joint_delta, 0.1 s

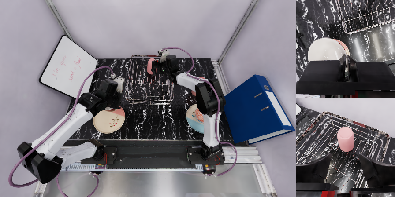R joints 23 123 88 12 -5 2, 551 -44 141, 81 45 -37, 46 -88 -7, 86. L joints -31 63 57 -46 -9 -10, 245 183 188, 61 -19 -77, -30 -95 -1, 4. Camera -121 11 854, 51 1 -86, 0 -100 -1

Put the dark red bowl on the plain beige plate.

R510533531525524468501 L486433398530422534496
